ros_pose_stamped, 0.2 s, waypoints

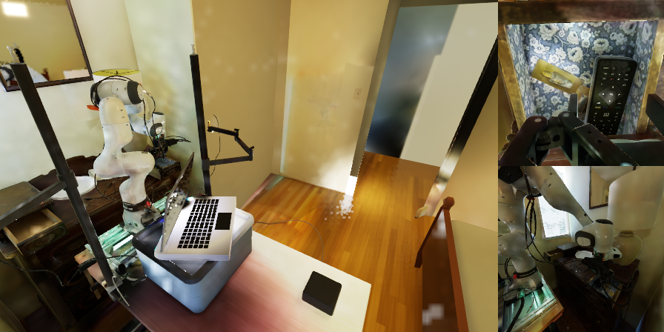R 339 -395 117, 19 6 -98, 0 100 6, 67. Camera -1014 479 856, 49 -73 -47, -83 -55 0
pose: {position: {x: 0.3393, y: -0.3955, z: 0.1166}, orientation: {x: 0.001, y: 0.995, z: 0.029, w: 0.095}}
gripper: {position: 0.0665}

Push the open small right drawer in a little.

pose: {position: {x: 0.3051, y: -0.4049, z: 0.0703}, orientation: {x: 0.002, y: 0.995, z: 0.027, w: 0.095}}
